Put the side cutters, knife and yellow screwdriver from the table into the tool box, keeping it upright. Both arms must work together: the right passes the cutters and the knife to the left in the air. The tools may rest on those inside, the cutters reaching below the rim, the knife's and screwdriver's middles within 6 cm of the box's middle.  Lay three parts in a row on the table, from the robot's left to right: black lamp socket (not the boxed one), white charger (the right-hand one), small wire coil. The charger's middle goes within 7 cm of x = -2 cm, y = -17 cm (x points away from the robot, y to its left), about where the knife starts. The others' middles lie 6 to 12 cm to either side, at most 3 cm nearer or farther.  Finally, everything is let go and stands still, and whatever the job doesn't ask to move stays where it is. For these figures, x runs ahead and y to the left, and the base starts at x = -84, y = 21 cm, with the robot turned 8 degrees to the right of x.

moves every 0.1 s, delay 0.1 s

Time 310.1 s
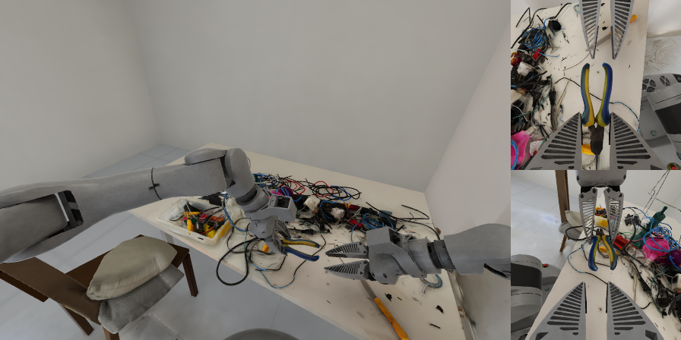C529 R555631351435564541534477591037e628565230 L523627365544588515476528407047e411543311 E500530

R527507477497514504500e479508453 L443497520499478493490
R523505480497515504500 L444499518499478494490
R521504482497515503500 L444500518499478494490
R519504483498515503500 L445500517499478493490
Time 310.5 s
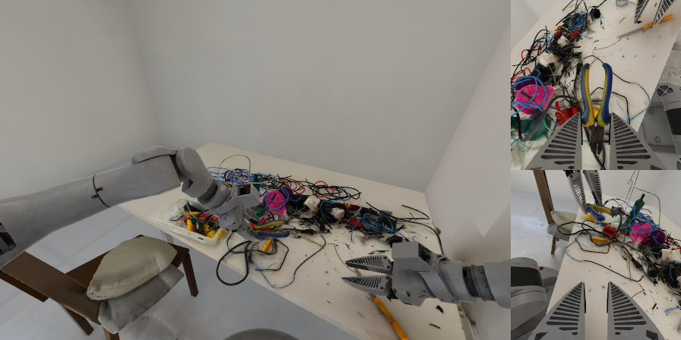C529 R566632343442563551554483582039e620567212 L499621375547582532512530405047e395544294 E500530

R519503484498515504500 L445501517498479493490
R519503485497515504500 L445502516498479493490
R519502485497515503500 L445502520498478493490
R519502485498515503500 L446504520498478493490
